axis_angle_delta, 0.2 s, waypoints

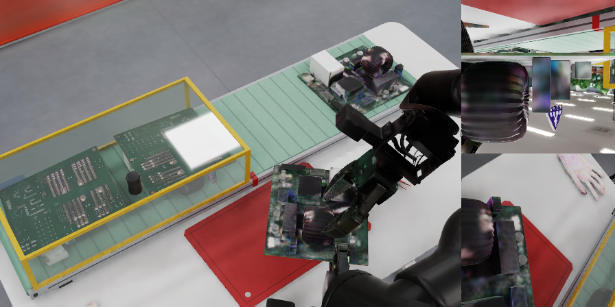R 336 43 152, 20 61 -77, 76 -59 -27, 93. L 326 -1 118, 82 -57 -1, 0 -1 100, 24. Camera -175 512 1128, 57 -32 -76, -49 -87 0

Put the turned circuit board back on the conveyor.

right position: 0.0 0.7 -1.0; rotation: 0.15 0.96 0.24 0.4; gripper: 9.3
left gripper: 0.1
